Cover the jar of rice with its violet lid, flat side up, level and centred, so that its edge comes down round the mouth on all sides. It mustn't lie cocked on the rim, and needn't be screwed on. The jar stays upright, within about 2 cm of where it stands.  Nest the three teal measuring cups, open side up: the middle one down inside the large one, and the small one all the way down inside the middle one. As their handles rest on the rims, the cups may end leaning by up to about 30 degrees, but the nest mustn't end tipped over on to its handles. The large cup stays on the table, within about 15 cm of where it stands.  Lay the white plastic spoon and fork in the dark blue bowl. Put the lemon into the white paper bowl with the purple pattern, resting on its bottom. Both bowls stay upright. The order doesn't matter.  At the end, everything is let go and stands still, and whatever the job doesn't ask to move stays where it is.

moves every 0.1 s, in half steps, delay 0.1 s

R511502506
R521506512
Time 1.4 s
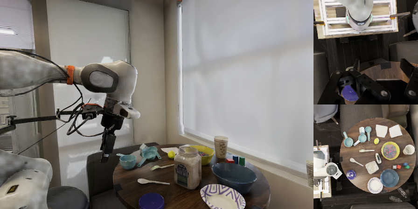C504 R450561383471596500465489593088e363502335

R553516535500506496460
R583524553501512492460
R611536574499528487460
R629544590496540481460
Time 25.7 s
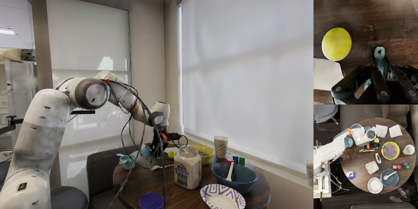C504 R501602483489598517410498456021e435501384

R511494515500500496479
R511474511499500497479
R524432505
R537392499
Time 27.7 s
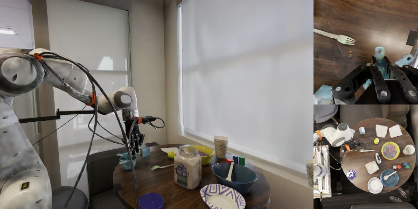C504 R473582439514597481425498434020e396489357

R502536490502504494490
R504524495502504494490
R505510498
R505500498
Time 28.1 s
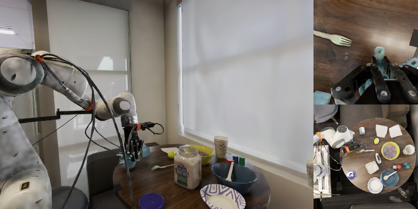C504 R472589438515597481425499434020e396489357

R505496498
R505496498
R505496498
R505496498
R505496498
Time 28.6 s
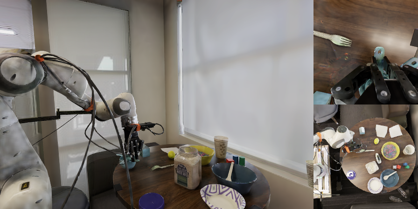C504 R472589438515597482425499434020e396489357

R503496499
R503496499
hold
hold
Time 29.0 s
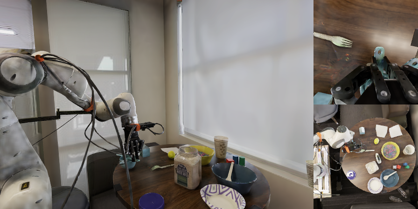C504 R473589438516597481424500435020e396489357

hold
hold
R499498497498500499521
R499498497498500499521
R499498497497500501521
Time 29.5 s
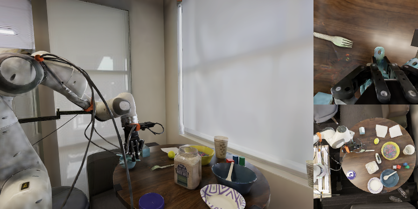C504 R473588438516597481424500435021e395489356

R499498497499500502520
R497482501499500502511
R496466505
R495420518501504503532
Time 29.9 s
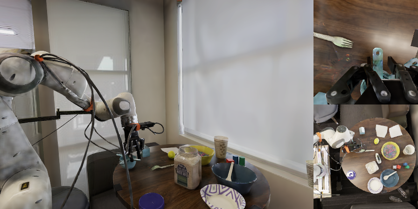C504 R473588438517597482424501435042e395489356

R498380527500510504532
R518352549505524508528
R536340567510536512520
R572370592515548516511
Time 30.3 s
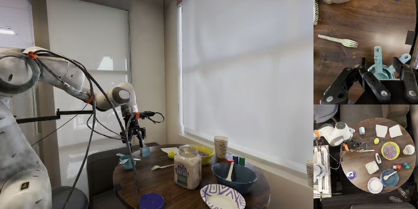C504 R474575440518597481421503438062e394489355

R606408611517556522500
R636470627519562524500
R653516637519566524500
R659560639519566524500
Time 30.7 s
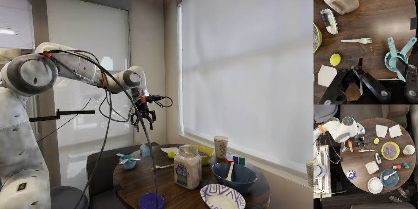C504 R488554452512599489407507464074e406490365

R657586639519564522500
R644610634517554517500
R637624629517546513500
R610632610513530511500
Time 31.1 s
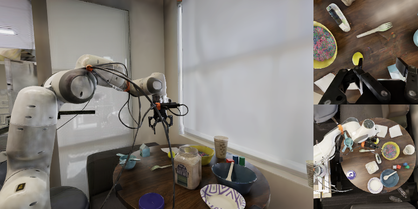C504 R510565467504600495400504494074e429497379

R587636593508520507500
R555612568504510506500
R533588549502506505500
R518552532
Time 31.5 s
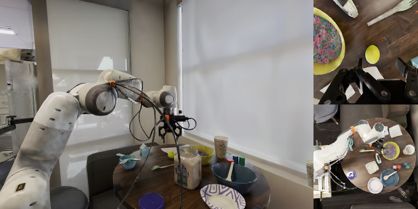C504 R522582478501600500400501504074e442506388

R510528523
R506518517
R504516517
R501520513
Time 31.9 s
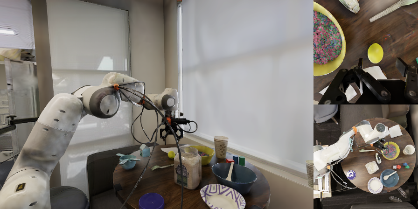C504 R524584479500600500400500505074e444508390

R501522513
R501522513
R500518511
R502510507
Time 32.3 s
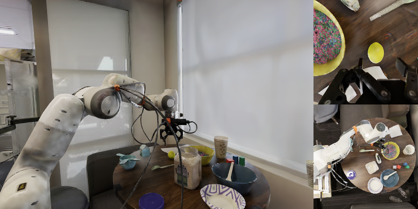C504 R524586481500600500400500505074e444509391

hold
R500496500
R497494497
R495496496
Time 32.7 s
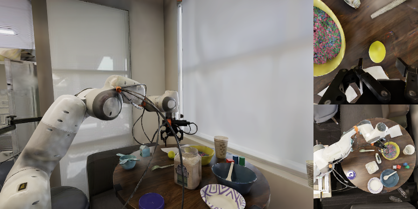C504 R524587482500600500400500505074e445510392

R493498495
R494498493
R494498493
R496498494
R496498494
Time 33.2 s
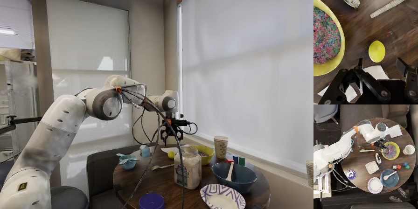C504 R524587482500600500400500506074e445510392

R498498495
R497498497
R497498497
R497498497
R497498497
R497500497
hold
